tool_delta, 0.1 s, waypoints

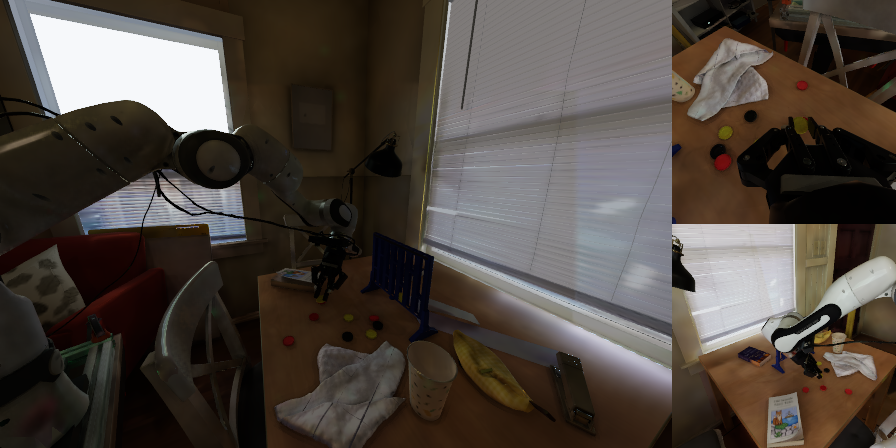R -50 380 567, -30 73 -62, -87 5 48, 30. Camera 453, 0 24 97, 100 0 0

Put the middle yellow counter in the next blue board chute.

R560459408495447527470
